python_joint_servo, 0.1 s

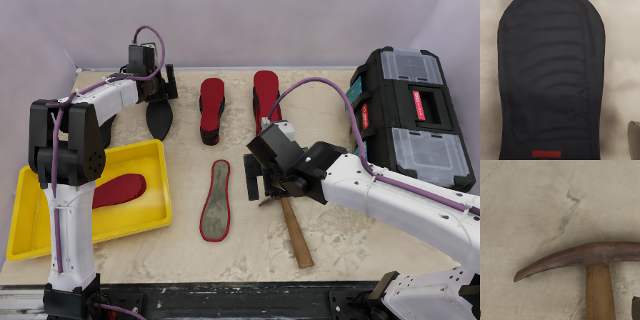R joints 45 89 60 -37 17 33, 257 -93 98, 48 7 -88, 14 -99 0, 89. L joints -8 140 110 -13 -13 -12, 615 257 32, 72 13 -68, 17 -98 -1, 89. Camera 0 -7 694, 49 -1 -87, -1 -100 0
right.servo_j([0.783, 1.546, 1.052, -0.651, 0.297, 0.568])
right.gripper.move(0.089)
left.servo_j([-0.131, 2.437, 1.913, -0.234, -0.230, -0.203])
left.gripper.move(0.089)

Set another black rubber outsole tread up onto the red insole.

right.servo_j([0.744, 1.475, 0.948, -0.601, 0.245, 0.468])
right.gripper.move(0.090)
left.servo_j([-0.131, 2.427, 1.912, -0.232, -0.229, -0.204])
left.gripper.move(0.090)
